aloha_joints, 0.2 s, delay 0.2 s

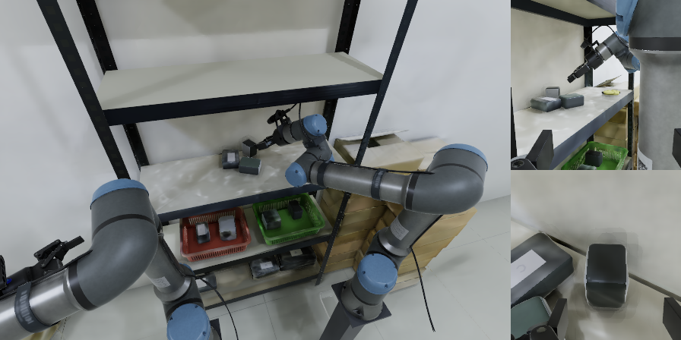R joints -54 -84 -112 -21 87 2, 576 -77 97, 67 42 -61, 53 -85 0, 73. L joints 11 -96 -93 -175 76 180, 161 511 149, 41 -91 7, -91 -41 0, 88. Camera -303 205 729, 73 -21 -65, -27 -96 1
[0.187, -1.676, -1.622, -3.057, 1.333, 3.137, 1.00, -0.943, -1.473, -1.962, -0.361, 1.519, 0.026, 0.84]

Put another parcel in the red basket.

[0.187, -1.676, -1.622, -3.057, 1.333, 3.137, 1.00, -0.929, -1.604, -1.927, -0.267, 1.487, 0.051, 0.84]
